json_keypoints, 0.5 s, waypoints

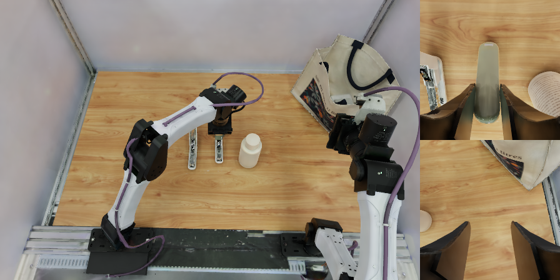R 245 -342 295, 85 -12 -51, -15 -99 -1, 50. L 365 -4 99, 39 2 -92, 3 -100 0, 29. Camera -174 10 970, 50 2 -86, 2 -100 -1
{"right": {"points": [142.8, -327.2, 356.5, 250.2, -307.2, 295.6, 239.8, -376.8, 295.1]}, "left": {"points": [318.5, -5.6, 209.9, 365.6, -27.9, 99.1, 364.1, 20.6, 99.4]}}

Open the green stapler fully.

{"right": {"points": [142.9, -327.1, 356.5, 250.2, -307.3, 295.6, 239.9, -376.4, 295.2]}, "left": {"points": [348.1, -2.9, 217.5, 367.4, -20.8, 98.9, 367.4, 16.7, 99.2]}}
